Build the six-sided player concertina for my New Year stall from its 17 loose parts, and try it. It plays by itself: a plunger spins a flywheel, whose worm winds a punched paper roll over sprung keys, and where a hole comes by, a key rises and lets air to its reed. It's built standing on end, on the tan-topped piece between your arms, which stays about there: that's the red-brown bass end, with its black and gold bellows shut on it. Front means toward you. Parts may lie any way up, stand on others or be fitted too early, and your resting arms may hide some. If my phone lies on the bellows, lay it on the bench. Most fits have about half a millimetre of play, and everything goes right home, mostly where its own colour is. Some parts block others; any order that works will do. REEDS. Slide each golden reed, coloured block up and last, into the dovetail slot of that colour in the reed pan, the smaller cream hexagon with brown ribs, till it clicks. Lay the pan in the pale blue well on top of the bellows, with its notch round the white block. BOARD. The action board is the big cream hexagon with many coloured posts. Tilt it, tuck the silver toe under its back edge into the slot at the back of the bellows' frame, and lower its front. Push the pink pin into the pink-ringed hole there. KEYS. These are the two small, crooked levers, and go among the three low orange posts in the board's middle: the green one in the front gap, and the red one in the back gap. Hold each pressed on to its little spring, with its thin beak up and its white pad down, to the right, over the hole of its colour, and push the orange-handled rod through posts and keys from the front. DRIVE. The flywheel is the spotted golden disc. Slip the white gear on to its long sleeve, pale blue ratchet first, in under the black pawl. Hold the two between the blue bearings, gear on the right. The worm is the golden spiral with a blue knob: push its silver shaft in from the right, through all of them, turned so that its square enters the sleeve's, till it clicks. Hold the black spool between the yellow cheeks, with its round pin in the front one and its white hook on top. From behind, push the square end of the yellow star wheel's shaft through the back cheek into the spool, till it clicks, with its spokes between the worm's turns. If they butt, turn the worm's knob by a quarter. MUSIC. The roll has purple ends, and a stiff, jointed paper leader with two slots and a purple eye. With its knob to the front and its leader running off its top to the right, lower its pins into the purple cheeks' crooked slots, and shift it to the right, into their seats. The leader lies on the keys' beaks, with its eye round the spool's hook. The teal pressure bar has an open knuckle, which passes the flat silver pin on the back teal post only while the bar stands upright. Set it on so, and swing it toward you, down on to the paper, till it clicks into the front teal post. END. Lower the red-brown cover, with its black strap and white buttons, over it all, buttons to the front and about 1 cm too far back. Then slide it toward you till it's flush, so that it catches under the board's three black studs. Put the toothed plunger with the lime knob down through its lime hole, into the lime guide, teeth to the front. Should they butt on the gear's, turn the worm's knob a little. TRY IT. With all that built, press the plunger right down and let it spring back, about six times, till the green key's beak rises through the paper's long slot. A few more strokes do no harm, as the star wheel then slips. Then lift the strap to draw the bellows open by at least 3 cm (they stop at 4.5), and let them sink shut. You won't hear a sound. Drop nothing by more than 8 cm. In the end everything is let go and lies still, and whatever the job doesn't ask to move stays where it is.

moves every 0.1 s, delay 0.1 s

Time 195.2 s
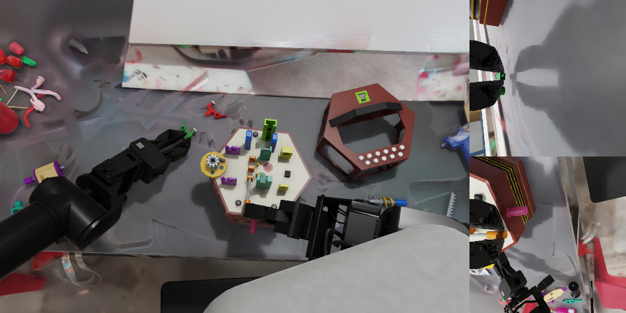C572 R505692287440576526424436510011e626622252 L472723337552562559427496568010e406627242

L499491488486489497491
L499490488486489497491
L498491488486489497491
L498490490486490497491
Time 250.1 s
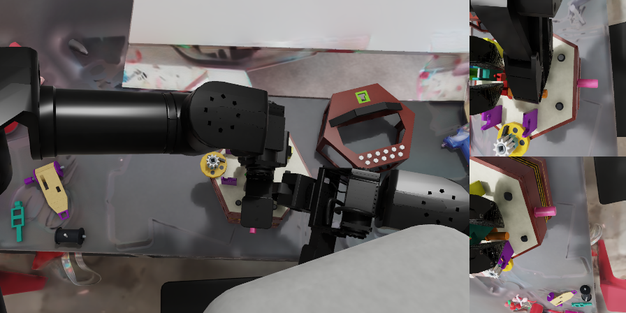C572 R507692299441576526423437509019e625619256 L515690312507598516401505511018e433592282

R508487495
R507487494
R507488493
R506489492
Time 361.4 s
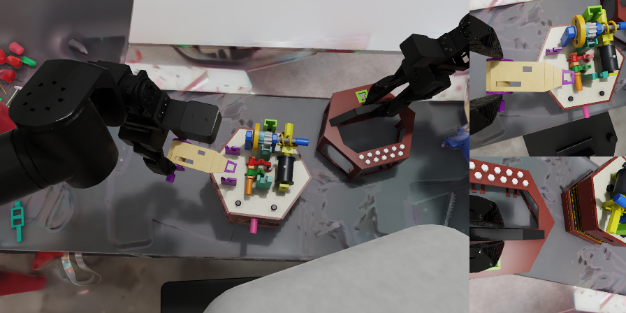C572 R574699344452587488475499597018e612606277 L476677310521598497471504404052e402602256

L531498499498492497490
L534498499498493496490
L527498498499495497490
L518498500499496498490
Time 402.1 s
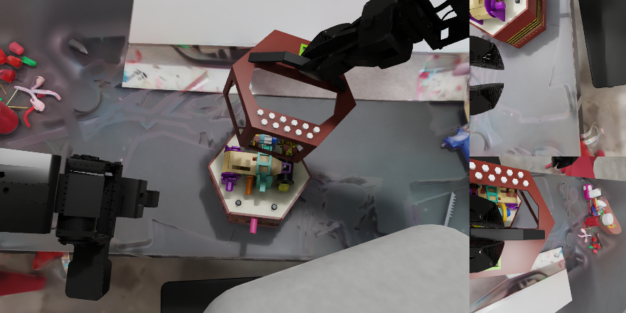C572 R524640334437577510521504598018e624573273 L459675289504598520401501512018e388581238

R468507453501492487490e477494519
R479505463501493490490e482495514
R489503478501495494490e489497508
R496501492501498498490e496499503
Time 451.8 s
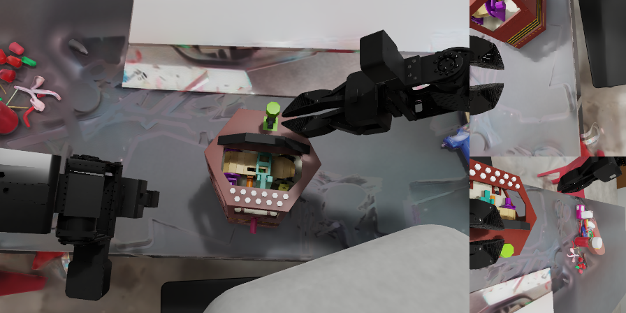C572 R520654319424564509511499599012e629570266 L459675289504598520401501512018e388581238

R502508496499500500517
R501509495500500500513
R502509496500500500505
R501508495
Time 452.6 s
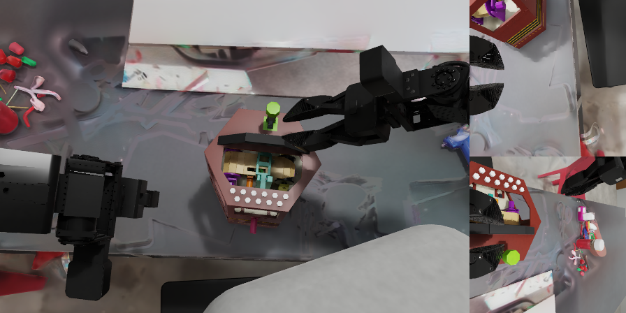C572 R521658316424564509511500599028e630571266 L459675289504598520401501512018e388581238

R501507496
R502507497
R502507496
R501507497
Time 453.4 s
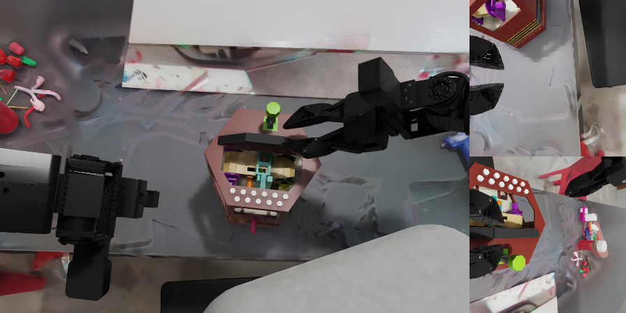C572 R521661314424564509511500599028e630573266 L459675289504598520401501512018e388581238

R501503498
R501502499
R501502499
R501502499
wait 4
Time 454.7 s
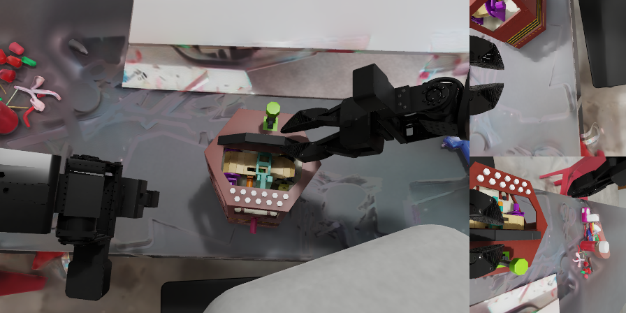C572 R520664314424564509511500599028e629574267 L459675289504598520401501512018e388581238

R495502502
R495502501
R496502502
R497501502
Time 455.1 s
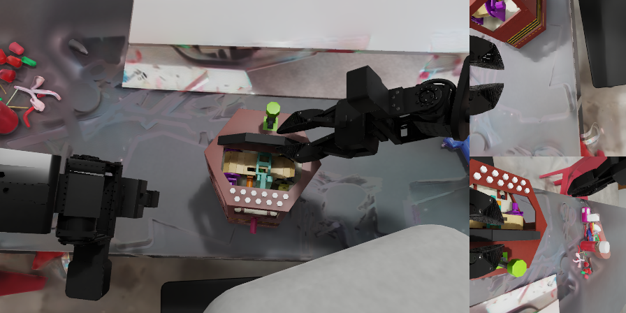C572 R519665314424564508511500599028e628574269 L459675289504598520401501512018e388581238

R496501502
R495501502
R495502501
R496502502
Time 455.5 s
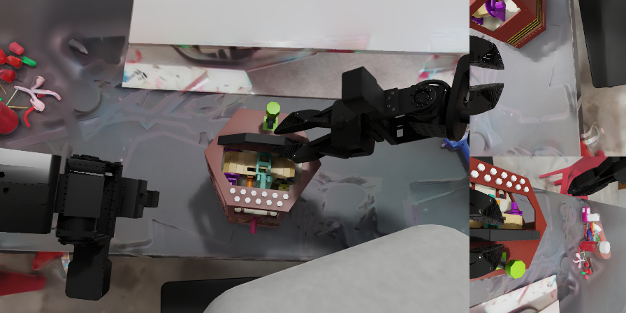C572 R518666314424564509511500599028e627575270 L459675289504598520401501512018e388581238

R496502502
R496501502
R496501501
R497500501500500499471
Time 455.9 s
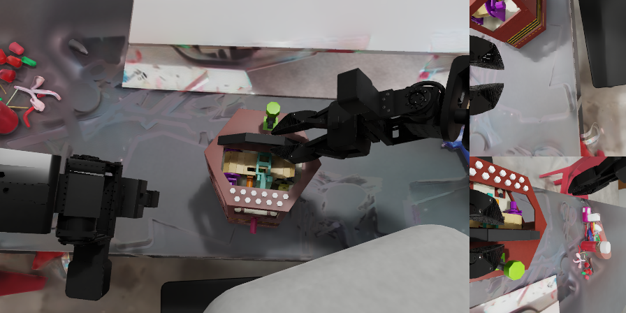C572 R517667314424564509511500599028e626575271 L459675289504598520401501512018e388581238

R498499502500500499471
R498497502500500500480
R498498501500500501483
R499498501500500500482
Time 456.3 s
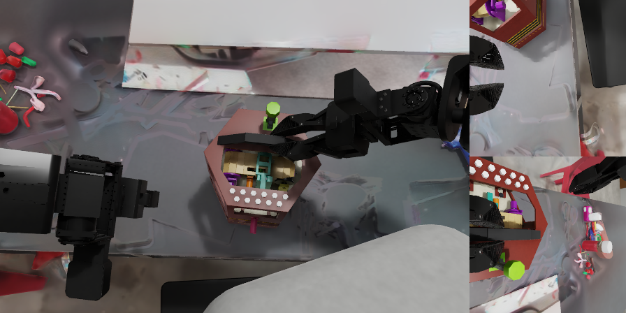C572 R516668314425565509512500599018e626575271 L459675289504598520401501512018e388581238

R499498501500500500482
R499498501
R499498501
R499498500
R499498500
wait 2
R499495500
R499490500
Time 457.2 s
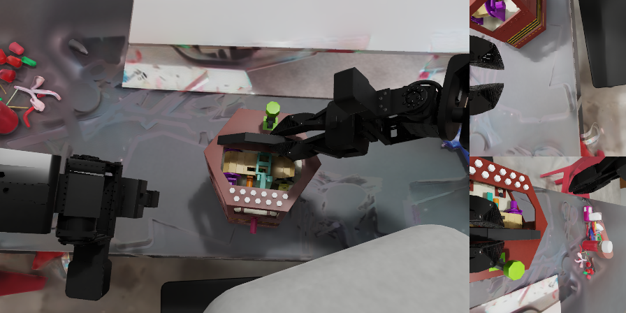C572 R516668314425565509512500599018e626575271 L459675289504598520401501512018e388581238

R499487501
R499485501
R498484501
R498483501
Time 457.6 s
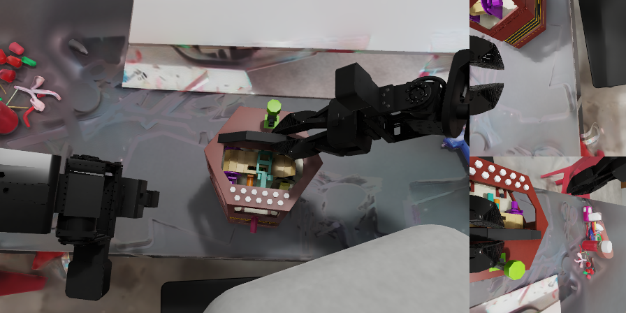C572 R517665314425566508512501599018e626573270 L459675289504598520401501512018e388581238

R497483501
R497483501
R497483502
R497483502
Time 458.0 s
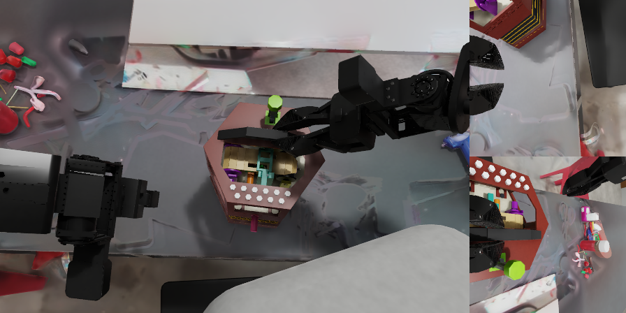C572 R517660314426566508512501599018e627571269 L459675289504598520401501512018e388581238

R497487501
R498491501
R498493502
R497494502
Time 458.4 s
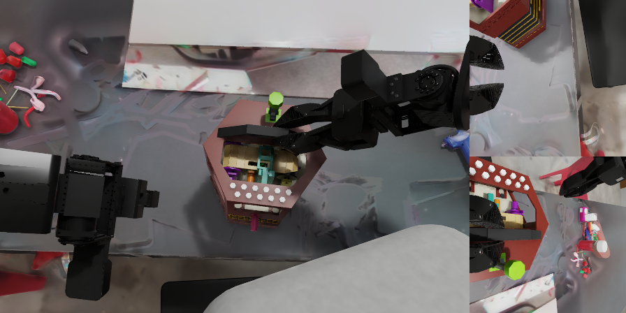C572 R517658314425566508512501599018e627570269 L459675289504598520401501512018e388581238

R497495501
R497495501
R498495501
R498496501
R498497501
R499498501
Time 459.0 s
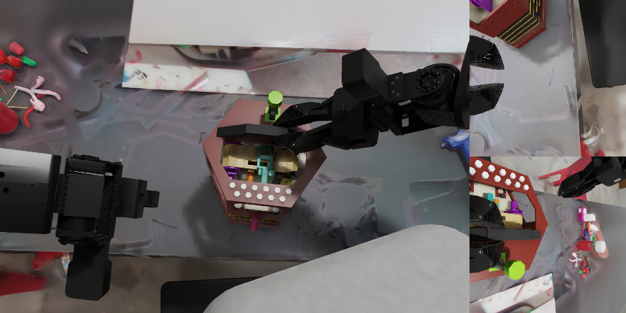C572 R516657314425566508512501599018e628570268 L459675289504598520401501512018e388581238

hold
hold
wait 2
R500504501
R500508501
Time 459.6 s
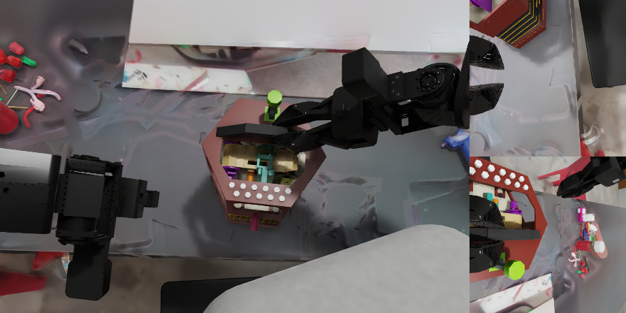C572 R516657314425565508511500599018e628570268 L459675289504598520401501512018e388581238

R501511500
R502513500
R502513500
R503513500
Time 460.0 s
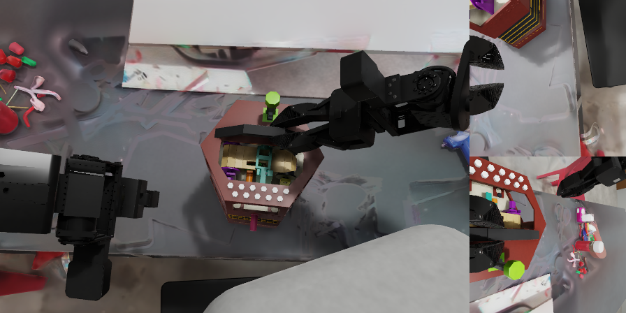C572 R515658314424564508511500599018e627571269 L459675289504598520401501512018e388581238

R503513499
R503511499
R503510500
R503511500
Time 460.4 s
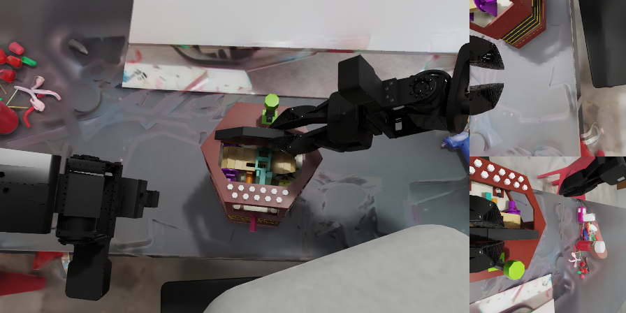C572 R515660314424564508511500599018e627572270 L459675289504598520401501512018e388581238

R503511499
R504511499
R504511499
R503511499
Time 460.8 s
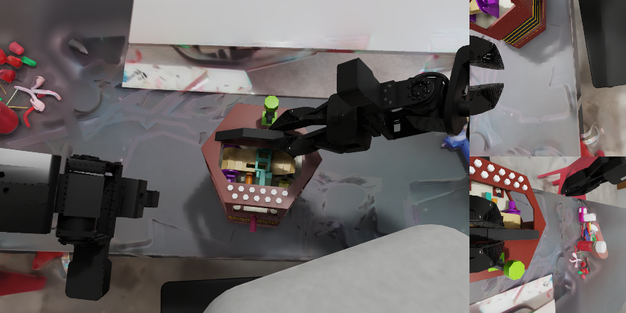C572 R515662314424564508511500599018e626573270 L459675289504598520401501512018e388581238

R503512499
R503512499
R503510499
R503510499
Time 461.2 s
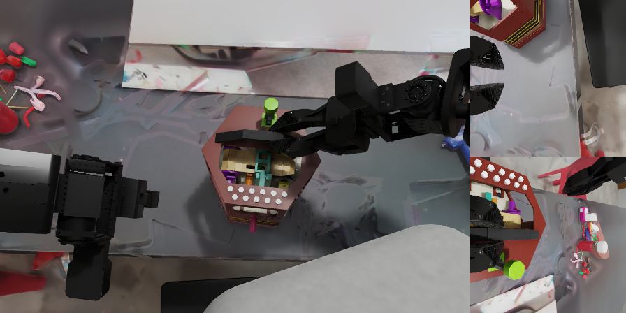C572 R515664314424564508511500599018e626574271 L459675289504598520401501512018e388581238

R503510499
R503510499
R503508499500500499514
R503507499500500499511
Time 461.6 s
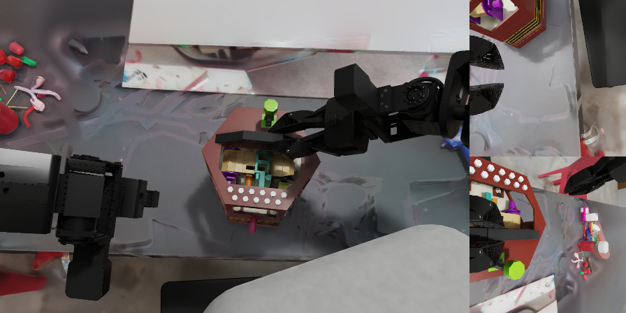C572 R515665314424564509511500599018e626574271 L459675289504598520401501512018e388581238

R504507499500500499510
R507512497498501497500
R507513496498501497500
R505509497
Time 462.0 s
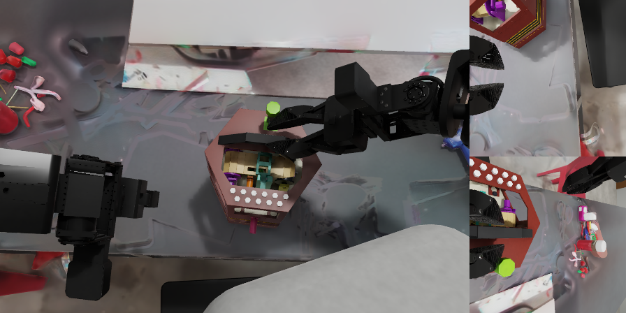C572 R515665315423564509511499599028e626574271 L459675289504598520401501512018e388581238

R503506497
R502503499
R501502499
hold
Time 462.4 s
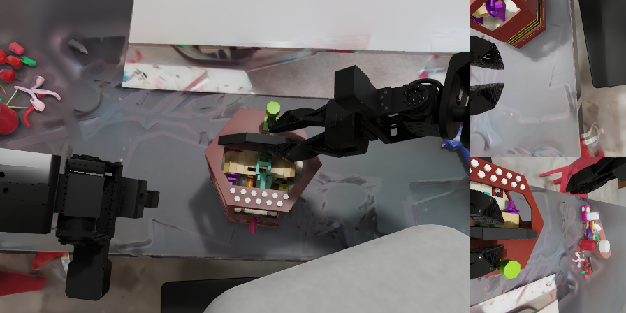C572 R516666315424565509512500599028e626575271 L459675289504598520401501512018e388581238

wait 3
R505497499
R509493498
R512489499
R508490500
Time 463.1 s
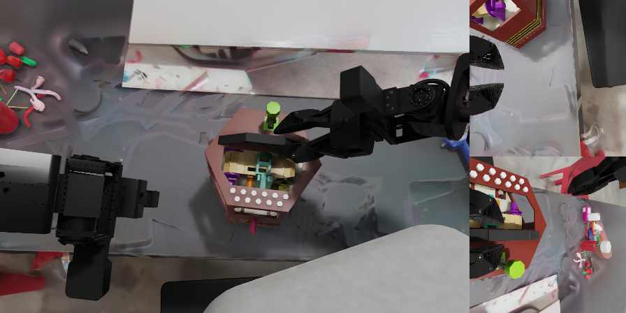C572 R518665314424565509512500599028e627574269 L459675289504598520401501512018e388581238

R508491500
R509490499
R511489500
R508491500
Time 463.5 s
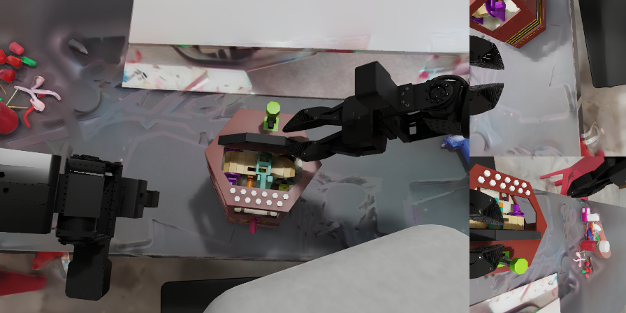C572 R522662313424565509512500599028e630573266 L459675289504598520401501512018e388581238

R504495500
R501497500
hold
hold
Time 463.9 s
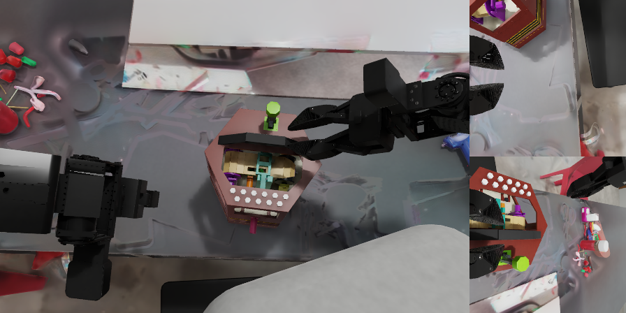C572 R523660313424565509512500599028e632573263 L459675289504598520401501512018e388581238

R505497502e503501496
R518494506501499502500e509504487
R535490512502500503500e517509475
R554491514e522512465
R565492511e522514458
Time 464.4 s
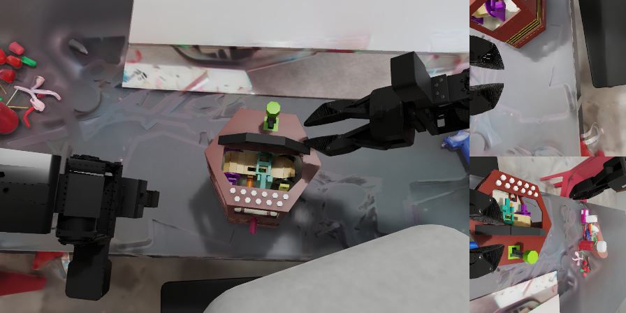C572 R533658315423563508510500600028e637575257 L459675289504598520401501512018e388581238

R570495505e520515456
R567498499501502499500e516514458
R556501495500502498500e511512465
R535500496e506508479
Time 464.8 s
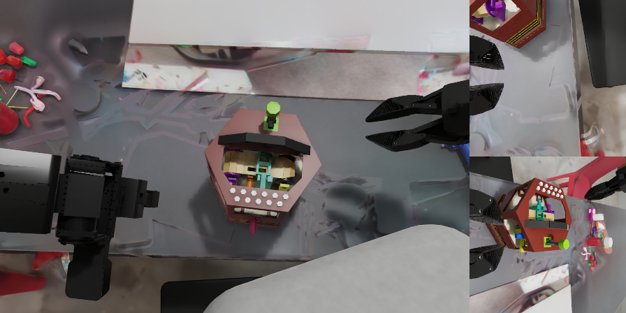C572 R560658316424564508510500599028e644580242 L459675289504598520401501512018e388581238

R515499500e502503492
R503499501
hold
hold
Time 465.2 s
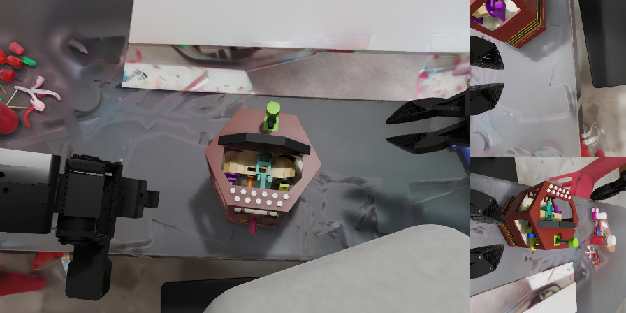C572 R566658316424564509511500599028e646582237 L459675289504598520401501512018e388581238

hold
hold
hold
hold
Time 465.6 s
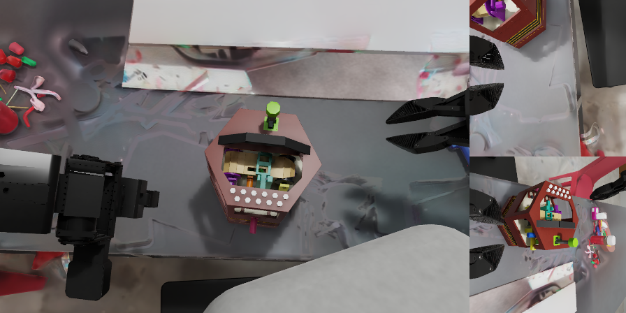C572 R566658316424564509511499599028e646581237 L459675289504598520401501512018e388581238

hold
hold
hold
hold
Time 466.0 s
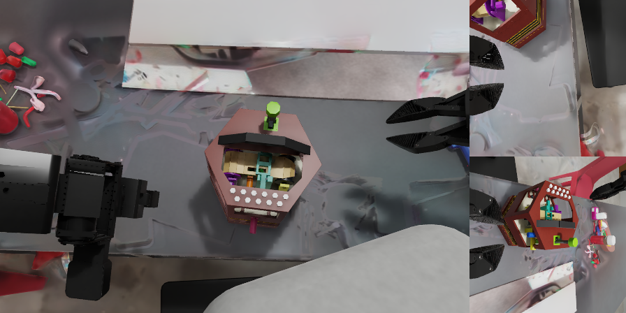C572 R566658316424564509511499599028e646581237 L459675289504598520401501512018e388581238

hold
hold
hold
hold
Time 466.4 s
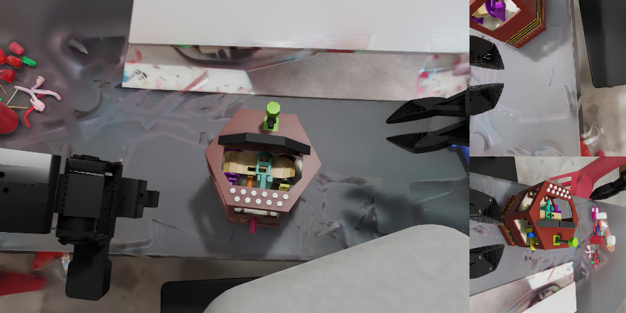C572 R566658316424564509511499599028e646581237 L459675289504598520401501512018e388581238

done
